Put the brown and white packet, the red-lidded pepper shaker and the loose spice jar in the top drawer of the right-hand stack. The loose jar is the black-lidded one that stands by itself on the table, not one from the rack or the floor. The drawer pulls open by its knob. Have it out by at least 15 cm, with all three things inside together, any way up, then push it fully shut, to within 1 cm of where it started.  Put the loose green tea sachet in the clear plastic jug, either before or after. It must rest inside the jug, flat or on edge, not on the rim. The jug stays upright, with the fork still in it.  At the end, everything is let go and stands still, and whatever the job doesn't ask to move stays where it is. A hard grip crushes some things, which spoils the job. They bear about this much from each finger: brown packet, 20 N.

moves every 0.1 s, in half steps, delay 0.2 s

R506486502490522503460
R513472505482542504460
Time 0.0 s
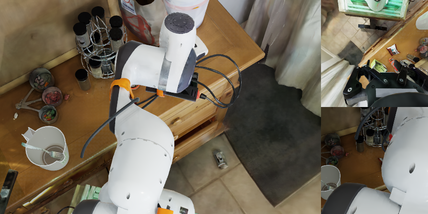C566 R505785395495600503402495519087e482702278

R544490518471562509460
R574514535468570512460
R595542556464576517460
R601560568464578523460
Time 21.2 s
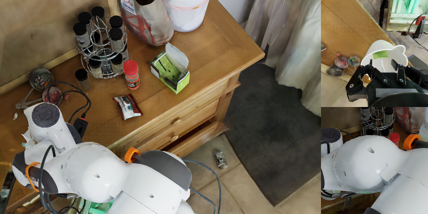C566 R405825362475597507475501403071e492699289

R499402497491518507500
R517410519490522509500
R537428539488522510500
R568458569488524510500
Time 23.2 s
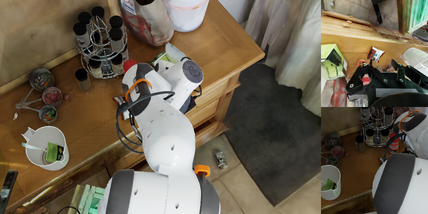C566 R484822398451586512433472431071e499699294

R671566504491514512500
R670578506491514512500
R669590508491514512500
R659614513491516514500
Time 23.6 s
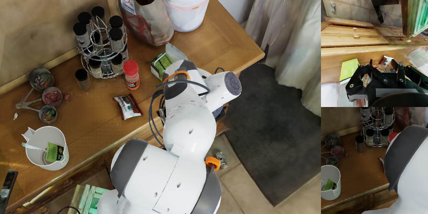C566 R507829398446582517429466438071e501698307

R649636518491518514500
R615666522490516511500
R586690527490512509500
R537702533490508509500
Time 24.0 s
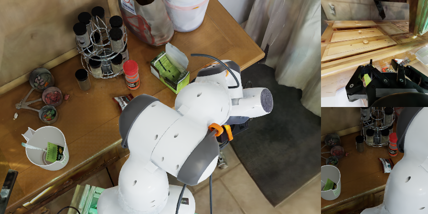C566 R526842401441576526425460447071e503703332

R500706536490506509500
R467694537492506510500
R450678537495506509500
R449648535496504505500
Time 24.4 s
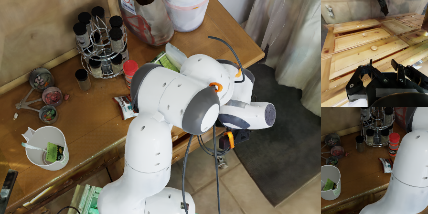C566 R527868406439574529423455454071e506718358

R455622531e513592569
R465598526e510572550
R475582523
R486566516
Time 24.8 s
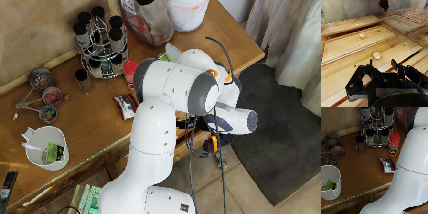C566 R516886411437572530424452456071e507732371

R492556510
R503544503
R511534498
R515526495
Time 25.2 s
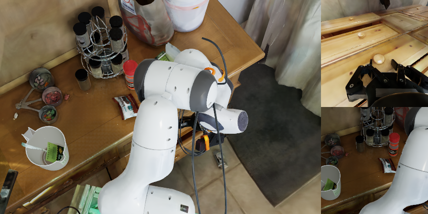C566 R511892414437571530424451456071e507737374

R515520495
R515520495
R513518494
R508514495
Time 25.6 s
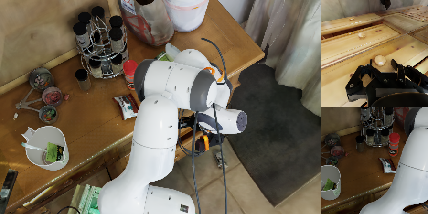C566 R512894414437572530424452456071e507738375

R506508496
R503504499
hold
hold
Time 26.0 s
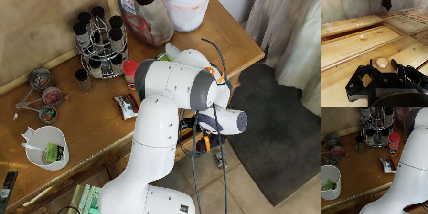C566 R513896413438573529424453456071e507739375

R500496500
R500496500
R499496497
R499496497
R499496497
R499496497
R499496497
R499496497499500502460
R499498497499500502460
R499498497499500502460
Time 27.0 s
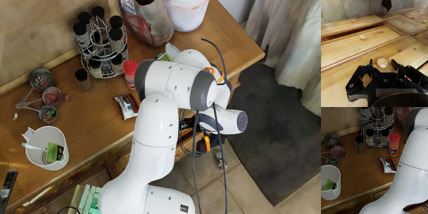C566 R513896414438573529424453456068e507740376

R499498497499500502464
R499498497499500502474
R502498501500500500479
R516498480500500500479
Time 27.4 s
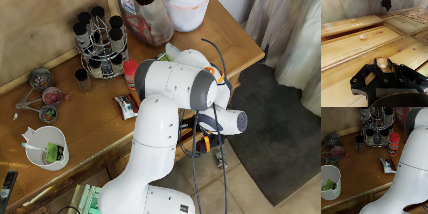C566 R513896413438573529424453456043e507739375

R529498460500500500479
R549498428
R568498399
R581498382
R585498376
